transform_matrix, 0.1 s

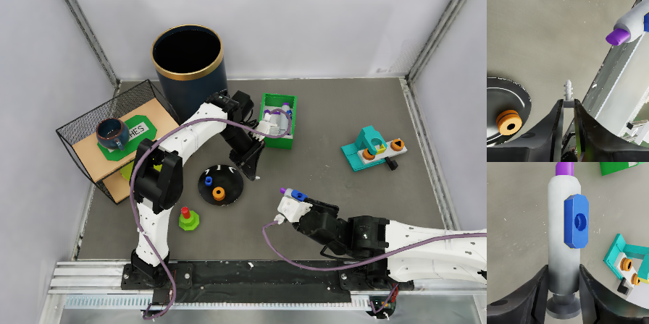R 162 -134 126, 73 32 -61, 68 -39 62, 32. L 263 33 132, -31 -55 -77, -68 -44 59, 13. Camera -157 31 965, 48 3 -87, 1 -100 -3
right matrix: 0.040 0.684 0.728 0.162 0.864 -0.390 0.319 -0.134 0.503 0.616 -0.607 0.126; gripper: 0.032
left matrix: 0.661 -0.682 -0.312 0.263 -0.710 -0.435 -0.553 0.033 0.242 0.588 -0.772 0.132; gripper: 0.013

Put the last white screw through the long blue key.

right matrix: 0.040 0.684 0.728 0.162 0.864 -0.390 0.319 -0.135 0.502 0.616 -0.607 0.125; gripper: 0.000
left matrix: 0.805 -0.488 -0.336 0.251 -0.591 -0.612 -0.525 0.013 0.051 0.622 -0.782 0.154; gripper: 0.000
